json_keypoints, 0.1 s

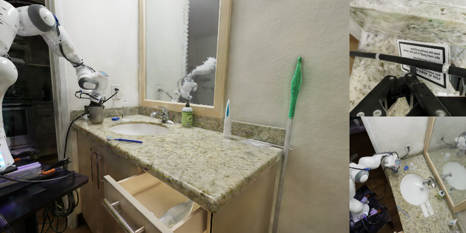R 633 197 30, 12 50 -86, 97 -24 0, 49. Camera -271 -842 240, 91 39 -16, 40 -92 2
{"arm": {"points": [617.8, 137.4, 133.4, 599.1, 205.6, 30.5, 666.1, 188.7, 30.3]}}

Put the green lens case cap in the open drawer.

{"arm": {"points": [619.6, 140.8, 126.8, 600.9, 209.0, 23.8, 668.1, 192.1, 23.7]}}
